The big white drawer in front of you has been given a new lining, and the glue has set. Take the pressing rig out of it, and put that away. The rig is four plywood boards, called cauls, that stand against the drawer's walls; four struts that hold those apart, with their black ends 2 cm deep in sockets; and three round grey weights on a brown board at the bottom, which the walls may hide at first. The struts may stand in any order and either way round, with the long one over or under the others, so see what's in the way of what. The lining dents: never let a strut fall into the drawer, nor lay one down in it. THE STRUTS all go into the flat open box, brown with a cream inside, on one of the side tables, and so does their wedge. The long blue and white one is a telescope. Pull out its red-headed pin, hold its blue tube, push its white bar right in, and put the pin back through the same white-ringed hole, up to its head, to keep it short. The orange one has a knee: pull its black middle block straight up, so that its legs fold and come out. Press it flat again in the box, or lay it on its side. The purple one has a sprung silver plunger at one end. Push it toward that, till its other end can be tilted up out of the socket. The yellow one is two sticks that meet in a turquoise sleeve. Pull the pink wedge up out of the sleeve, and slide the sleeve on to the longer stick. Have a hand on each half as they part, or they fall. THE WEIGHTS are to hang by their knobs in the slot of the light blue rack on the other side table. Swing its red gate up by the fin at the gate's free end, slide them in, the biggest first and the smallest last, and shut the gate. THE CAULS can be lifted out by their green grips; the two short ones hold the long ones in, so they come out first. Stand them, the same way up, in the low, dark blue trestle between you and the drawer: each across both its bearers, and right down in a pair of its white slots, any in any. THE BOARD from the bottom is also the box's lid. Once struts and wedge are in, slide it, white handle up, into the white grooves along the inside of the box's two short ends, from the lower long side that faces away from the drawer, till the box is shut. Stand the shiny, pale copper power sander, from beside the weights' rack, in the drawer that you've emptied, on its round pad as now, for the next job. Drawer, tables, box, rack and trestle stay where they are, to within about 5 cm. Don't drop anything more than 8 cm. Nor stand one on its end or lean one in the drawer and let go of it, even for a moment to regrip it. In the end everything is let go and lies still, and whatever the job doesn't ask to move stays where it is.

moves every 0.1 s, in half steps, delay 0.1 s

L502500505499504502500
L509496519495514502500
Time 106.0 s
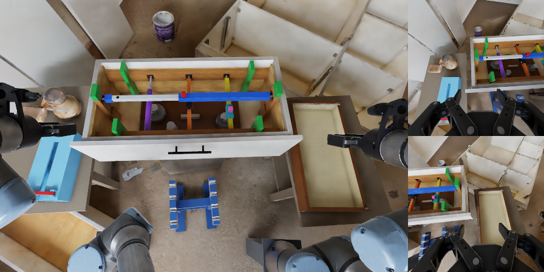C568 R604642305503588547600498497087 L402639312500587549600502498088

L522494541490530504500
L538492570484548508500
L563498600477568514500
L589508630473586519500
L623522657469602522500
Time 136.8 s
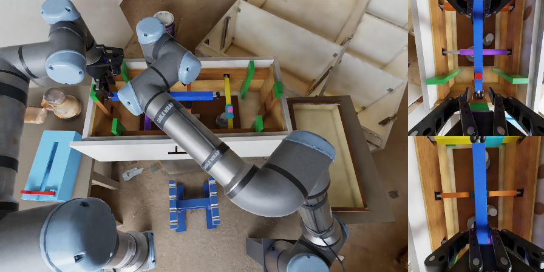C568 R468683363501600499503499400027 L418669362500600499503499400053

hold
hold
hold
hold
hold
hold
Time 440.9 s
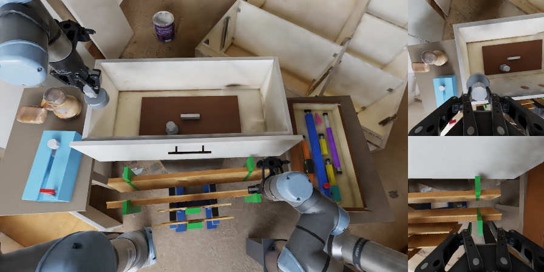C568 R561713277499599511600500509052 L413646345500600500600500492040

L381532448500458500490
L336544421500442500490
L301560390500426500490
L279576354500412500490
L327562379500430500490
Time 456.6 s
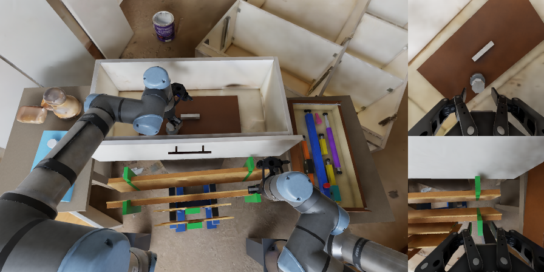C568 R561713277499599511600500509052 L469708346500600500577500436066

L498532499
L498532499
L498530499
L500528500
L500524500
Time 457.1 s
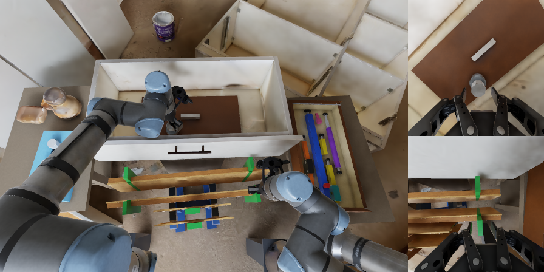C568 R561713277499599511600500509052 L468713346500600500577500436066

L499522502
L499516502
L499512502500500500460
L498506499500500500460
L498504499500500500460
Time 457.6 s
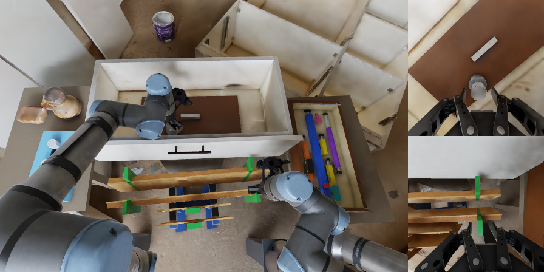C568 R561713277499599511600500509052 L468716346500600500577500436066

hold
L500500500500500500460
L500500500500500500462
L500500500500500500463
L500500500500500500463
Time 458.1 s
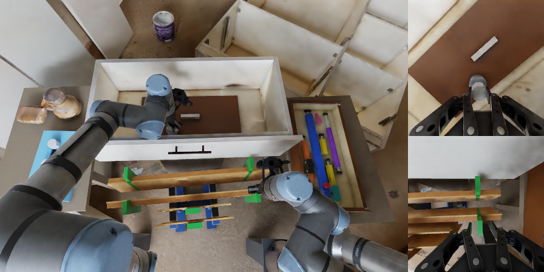C568 R561713277499599511600500509052 L468716346500600500577500436038

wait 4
L500488500
L500476500
L500464500
L499460502
L500466504
L500476504
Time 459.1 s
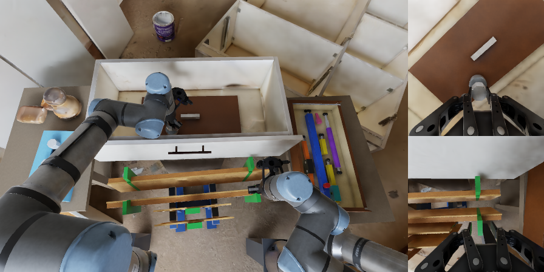C568 R561713277499599511600500509052 L468714345500600500577500436038

L500484504
L500488504
L500492504
L499492502
L499496502
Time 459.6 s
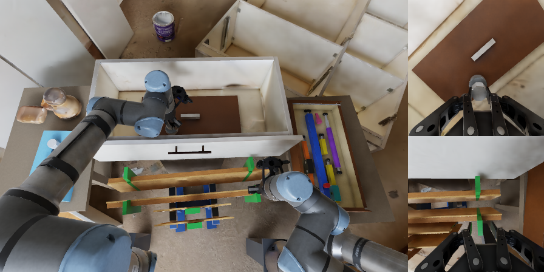C568 R561713277499599511600500509052 L468712346500600500577500436038

hold
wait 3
L482486506500494500490
L435446521500480500490
L363388532500458500490
L285320532500436500490
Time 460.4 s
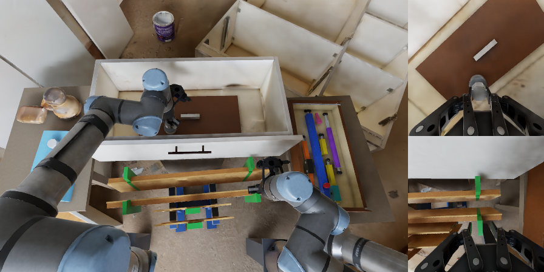C568 R561713277499599511600500509052 L466709347500600500579500438038

L310342525500444500490
L263300502500428500490
L322350491498446499490
L284312462498432499490
L338356463498448499490
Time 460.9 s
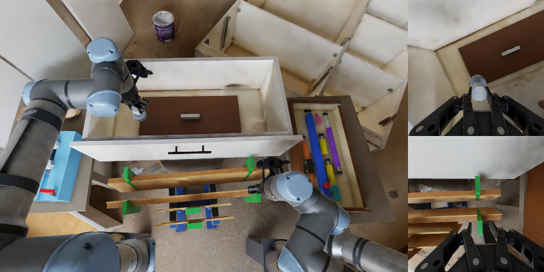C568 R561713277499599511600500509052 L436684350500600500594500466038

L308322431500436500490
L358366441500452500490
L343344413500442500490
L355348401500442500490
L377366406500450500490
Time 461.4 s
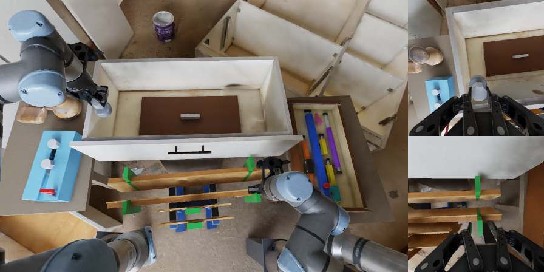C568 R561713277499599511600500509052 L410660342500600500600500494038

L413402427500462500490
L448440453500476500490
L474468474500488500490
L488486486500494500490
L494494493
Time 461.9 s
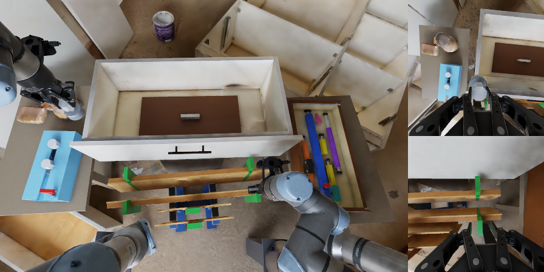C568 R561713277499599511600500509052 L397646332500600501599500513038

L497498497
hold
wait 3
L493504497500496500490
L468516484500486500490
L429532462500470500490
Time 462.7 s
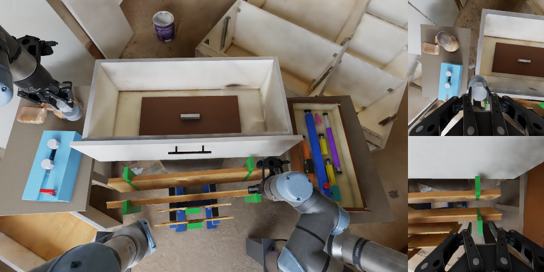C568 R561713277499599511600500509052 L396646331500600501599500514038

L388554432498452499490
L350576397498432499490
L323596362498416499490
L358580383500430500490
L355594358500420500490
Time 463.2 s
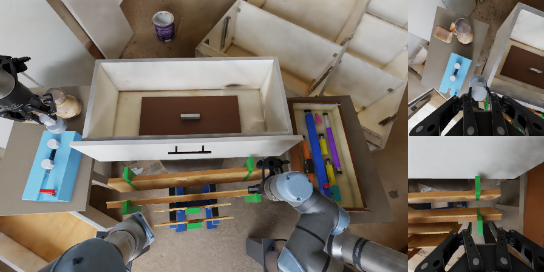C568 R561713277499599511600500509052 L379654320500600500592500540038

L360608332500412500490
L359628301500398500490
L392606336500416500490
L405616322500412500490
L422622316500408500490
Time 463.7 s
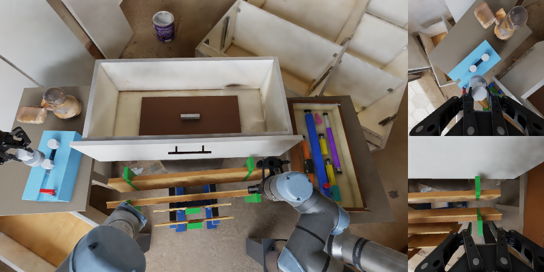C568 R561713277499599511600500509052 L358670296500600500565500576038

L437632307500404500490
L452634307500404500490
L471626325500410500490
L484608355500424500490
L494582394500444500490
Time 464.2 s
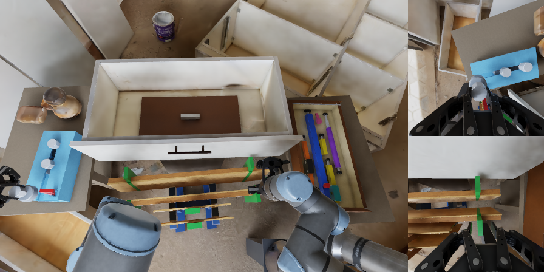C568 R561713277499599511600500509052 L348688268500600500523500597038

L500554431500464500490
L501532461500478500490
L502518479500490500490
L502510490
L500506496
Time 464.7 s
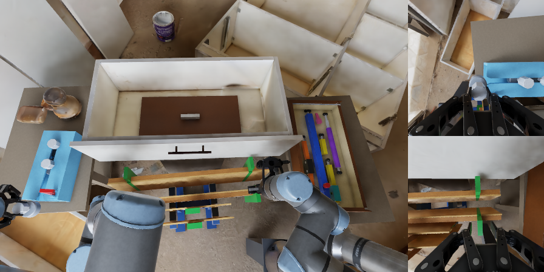C568 R561713277499599511600500509052 L348696258500600500503500600038

L501504498
hold
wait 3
L497526501
L497574501
L500598500
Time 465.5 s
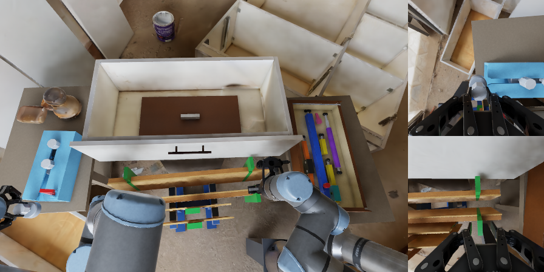C568 R561713277499599511600500509052 L348697257500600500503500600038

L502586501
L502562501
L502536501
L502518501
L502508501
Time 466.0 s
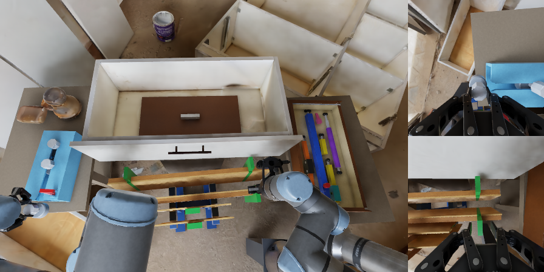C568 R561713277499599511600500509052 L348708257500600500503500600038

L502504501
hold
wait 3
L500498511
L499498523
L499498528
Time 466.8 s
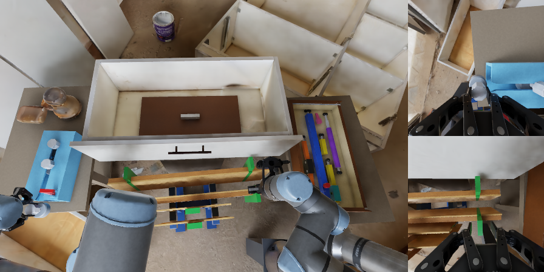C568 R561713277499599511600500509052 L348709258500600500503500600038

L498498536
L498498540
L499498545
L500498548
L499498549
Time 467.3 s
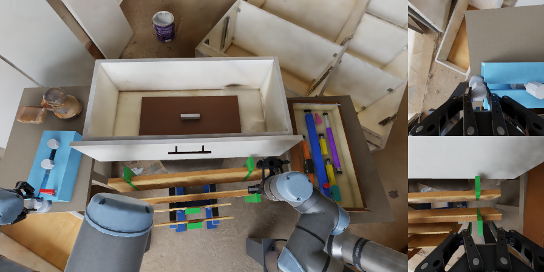C568 R561713277499599511600500509052 L348709263500600500503500600038

L499498549
L498498551
L498498540
L498498540
L498498540
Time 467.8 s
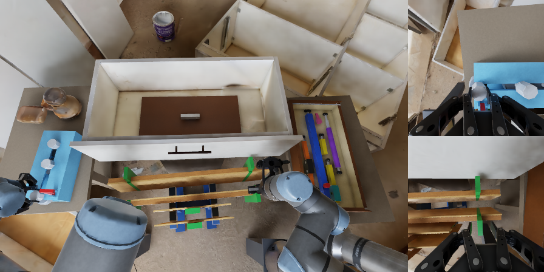C568 R561713277499599511600500509052 L349709270500600500503500600038

L499498545
L498498547
L499498549
L499498549
L499498549
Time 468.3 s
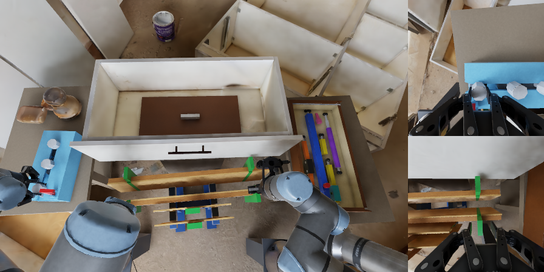C568 R561713277499599511600500509052 L349709277500600500503500600038

L498498540
L498500532
L499502523
L499504519
L498504514
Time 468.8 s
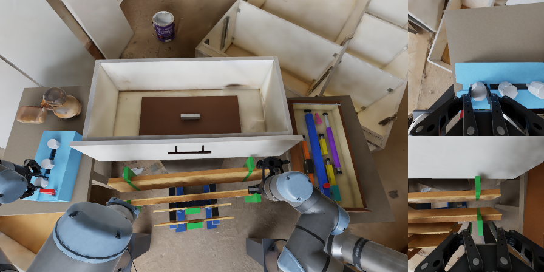C568 R561713277499599511600500509052 L349709282500600500503500600038

L497504512500500500514
L497502507500500500509
L498500506500500500509
L497498503500500500509
L497498501500500500507
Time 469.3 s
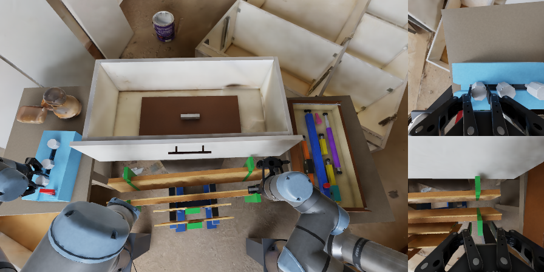C568 R561713277499599511600500509052 L349710284500600500503500600039

hold
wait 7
L500488500
L500476500
L500464500
L500458500
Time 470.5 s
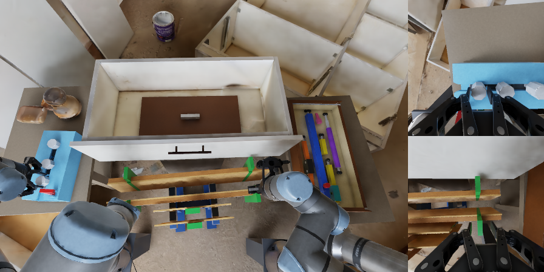C568 R561713277499599511600500509052 L349709284500600500503500600046

L500456500500500500494
L500454500500500500494
L500452500500500500494
L500462500
L500472500
